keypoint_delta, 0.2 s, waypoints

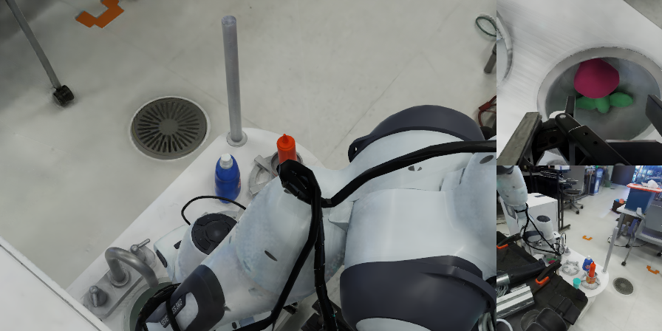R -107 1104 378, -19 98 1, -10 -1 -99, 71. Camera 1146, 0 85 53, 100 0 0

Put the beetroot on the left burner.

R491526506501499496496499506
